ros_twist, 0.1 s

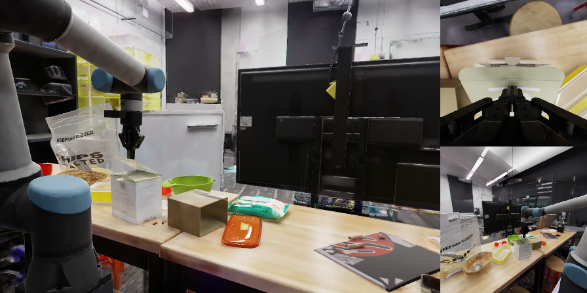R 389 164 231, -3 0 -100, 23 97 0, 1. Camera -403 -569 396, 89 43 -12, 43 -90 2

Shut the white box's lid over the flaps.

twist: {linear: {x: -0.013, y: 0.003, z: -0.050}, angular: {x: 0.03, y: 0.01, z: 0.01}}
gripper: {position: 0.000}
